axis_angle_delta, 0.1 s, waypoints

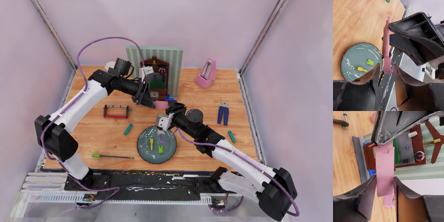R 288 -65 258, 66 72 -20, 48 -20 86, 31. L 285 3 274, -5 -88 -48, -65 -34 68, 26. Camera -120 -49 917, 50 -1 -86, 1 -100 2

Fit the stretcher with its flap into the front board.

right position: 0.0 0.2 -0.1; rotation: 0.25 0.42 0.88 0.4; gripper: 0.0
left position: -0.2 0.1 0.1; rotation: 0.10 -0.06 0.99 0.1; gripper: 2.6
